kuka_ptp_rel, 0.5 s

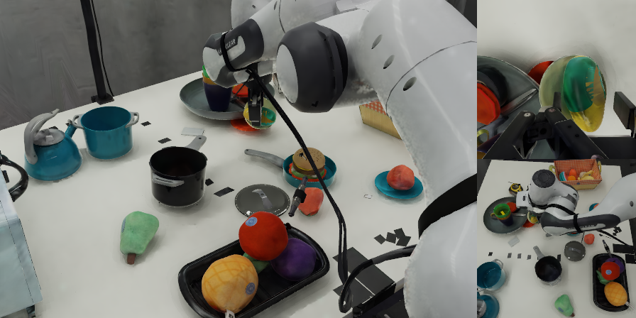R joints -16 68 -5 -54 -4 139 -66, 798 -293 65, 22 -21 -95, -74 60 -31, 59. Camera -101 368 698, 68 -46 -57, -56 -83 0

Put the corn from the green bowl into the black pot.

PTP_REL {A1 0.15, A2 -0.16, A3 -0.21, A4 -0.31, A5 0.21, A6 0.18, A7 0.25}
GRIP(0.4)
